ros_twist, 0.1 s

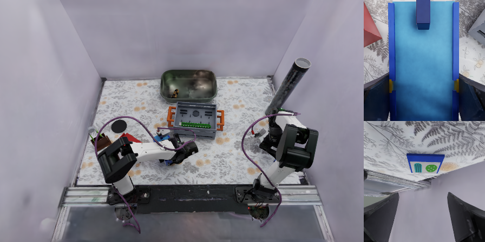R 177 -447 65, -31 -27 -91, 67 -74 -1, 75. L 216 124 53, 65 37 -66, 50 -87 0, 82. Camera -196 38 975, 54 1 -84, 0 -100 -1

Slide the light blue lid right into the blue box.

right_twist: {linear: {x: 0.000, y: 0.000, z: 0.000}, angular: {x: 0.00, y: 0.00, z: 0.00}}
right_gripper: {position: 0.076}
left_twist: {linear: {x: 0.005, y: -0.004, z: -0.007}, angular: {x: 0.00, y: 0.00, z: 0.00}}
left_gripper: {position: 0.060}
